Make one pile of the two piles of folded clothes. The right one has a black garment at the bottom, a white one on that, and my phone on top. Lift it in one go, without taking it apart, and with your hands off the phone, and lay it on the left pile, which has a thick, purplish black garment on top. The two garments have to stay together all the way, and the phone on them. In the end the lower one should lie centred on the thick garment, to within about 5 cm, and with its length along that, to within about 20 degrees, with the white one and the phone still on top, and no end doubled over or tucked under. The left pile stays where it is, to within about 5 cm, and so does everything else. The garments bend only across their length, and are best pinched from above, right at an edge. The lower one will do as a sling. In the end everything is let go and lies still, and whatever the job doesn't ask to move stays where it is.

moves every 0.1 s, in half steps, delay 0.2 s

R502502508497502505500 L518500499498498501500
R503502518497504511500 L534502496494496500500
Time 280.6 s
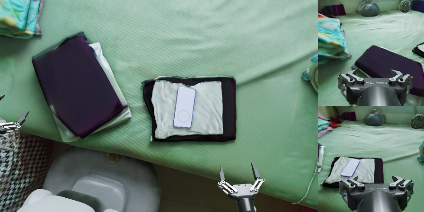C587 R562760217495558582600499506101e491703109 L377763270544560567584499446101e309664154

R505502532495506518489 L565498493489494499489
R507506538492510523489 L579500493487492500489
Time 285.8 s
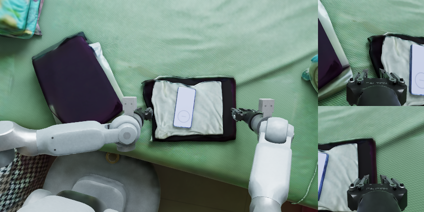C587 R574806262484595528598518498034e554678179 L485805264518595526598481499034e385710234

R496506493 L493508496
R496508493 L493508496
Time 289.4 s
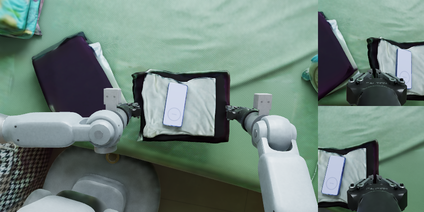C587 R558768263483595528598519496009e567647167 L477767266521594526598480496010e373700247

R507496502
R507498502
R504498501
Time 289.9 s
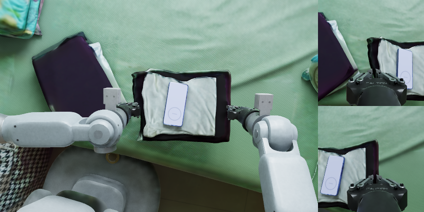C587 R558768263484595528598518496009e567647167 L477766267521594526598480496010e373700247

R487496500500504500491 L487496504
R475490499 L474490510500504500491
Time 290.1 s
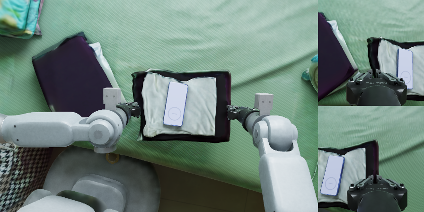C587 R558767263484595528598518496009e567647167 L477766267521594526598480496010e373700247

R448486499501508502491 L454486520500508500491e450464528
R434484497500512500491 L444482528500512500491e435452532
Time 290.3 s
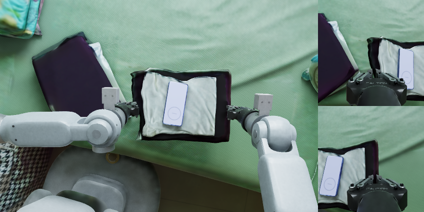C587 R557767263485595528598518494009e568647166 L475766268521594526598480495010e371699247

R414484493501514502491 L428486538501516502491
R404484487501516502491e502490493 L423488542500520500491
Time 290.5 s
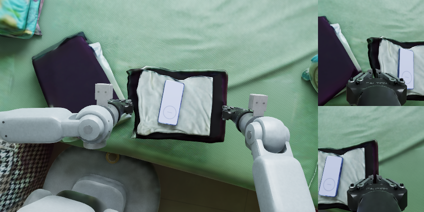C587 R553766263486595529598517490009e568646165 L470764270522594525598480492010e365695250

R399488483502520501491e501494498 L422488547500522500491
R400490480502522501491 L423490550500524500491
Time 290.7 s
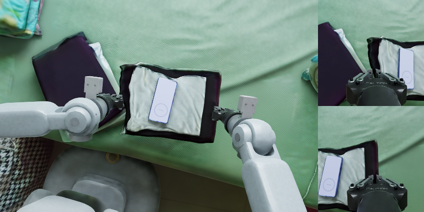C587 R544765262488595530597517483009e568646164 L463763274523594524597480485010e357690251

R394494476499524502491 L428492553498526501491
R390496475499526502491 L427494556498528501491
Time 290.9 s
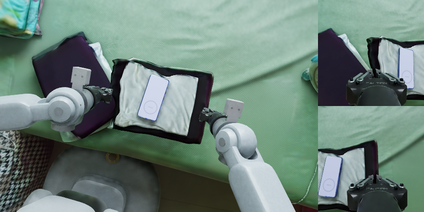C587 R535763260491594532595517475009e568646164 L455761280525594522595480476010e348685252

R385494478501526502491 L427498562501528502491
R384498475501526502491 L425502562501526502491e452434506
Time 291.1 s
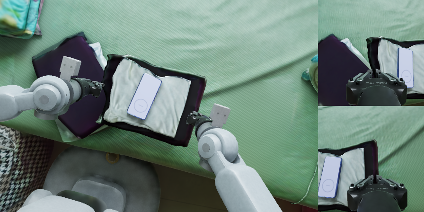C587 R526763258495595532592517465010e568647165 L448760284528594518592480466010e341680251

R380500476501526502491 L431502561501526502491e462418518
R375502475499526504491e473572550 L426506560501526504491
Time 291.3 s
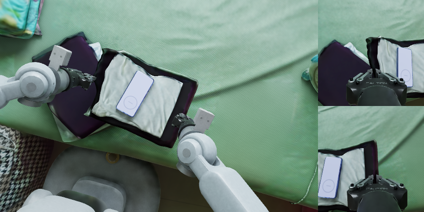C587 R516763256499595532588517455010e567650168 L442760290530594515587479455010e335674252

R374504477499526504491e464584555 L428510557501526502491
R372506478499526504491 L424512559501526504491
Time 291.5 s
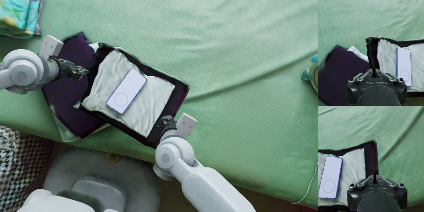C587 R505763254503594533582516446010e565655174 L436759296532594512582479446010e332664254

R373508480499522504491 L421516557501522504491
R375512481499522504491 L424514554501522504491
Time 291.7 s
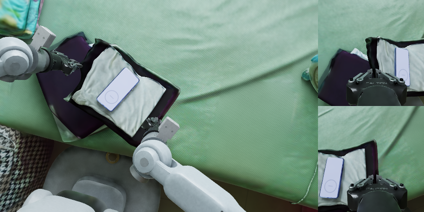C587 R494763252506594533576517437010e561664180 L430759301533594508575479437010e331652258

R378516485499520502491 L425516550501520504491e508454512
R383520487499516502491 L429518549501516504491
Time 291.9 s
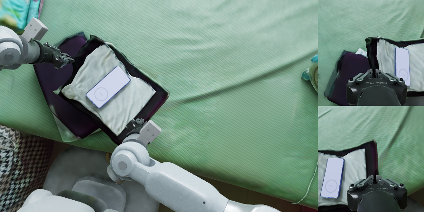C587 R482764251509594532569518430010e555672188 L423760305534594505569479430010e332644260

R389526492499514502491e407578551 L428522545501514502491
R393532493496512501491e403578538 L429524542502512499491
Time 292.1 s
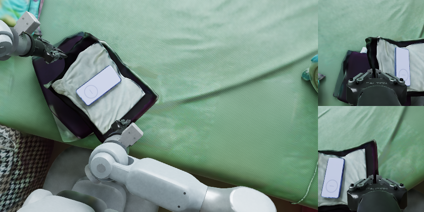C587 R470765250511594532564518425010e546679196 L417762309533594502563480425010e332640261

R404544493497508503491 L427536541502506501491e511488509
R415552494497504503491 L428544538502502501491e519494513
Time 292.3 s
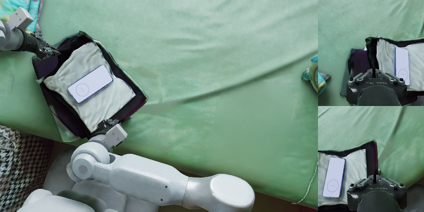C587 R460767251513594532559518422010e537686202 L410764312533594500558479422010e333639261

R444562488 L441554532
R464564484e457556461 L453562531
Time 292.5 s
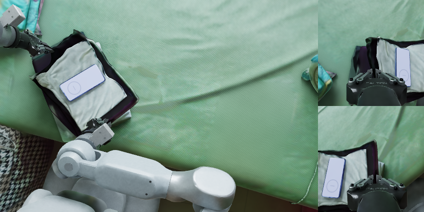C587 R453770251513594531557519420010e531691204 L405767314533594500557479421010e333639262

R483562480e471554444 L472556523
R483556478 L477552515
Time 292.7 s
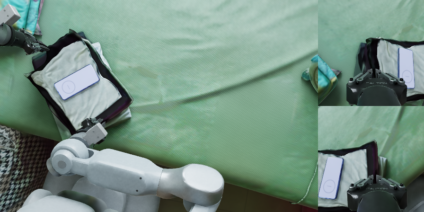C587 R447777251514594531556518419010e524696204 L398774318533594500557480420010e335640263

R485540486 L486542510
R487530491e481528466 L489534505
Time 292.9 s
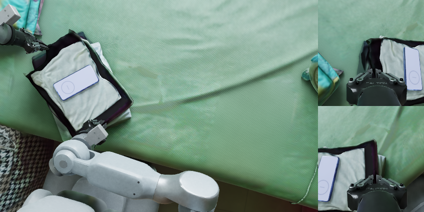C587 R447784250514594530556518419010e522701198 L396779320533594500557480420010e338644264

R485516492e485522471 L493518504
R484506490 L493506504e510498505
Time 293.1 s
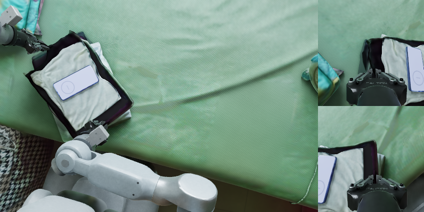C587 R447787249514594530556517419010e521703196 L395783320533594500557480420010e339646265

R484498496 L495502504e508494506
R484498496 L495502504
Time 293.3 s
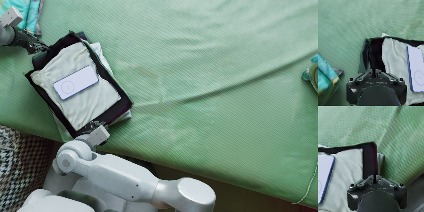C587 R447789249514594530556517419009e520704193 L395785320533594500557480420010e340647265

R484498496 L495502504
R484498496 L495502504
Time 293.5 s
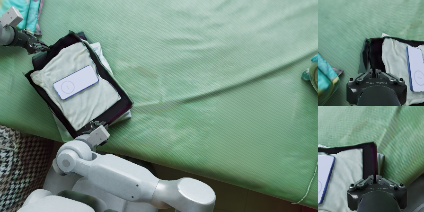C587 R447789249514594530556517419009e520705193 L395785320533594500557480420010e341646266

R486500496 L495502504
R490500495
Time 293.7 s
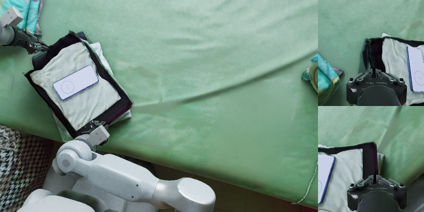C587 R447789249514594530556517419009e520705193 L395785320533594500557480420010e341646266

R493500496
R493500498
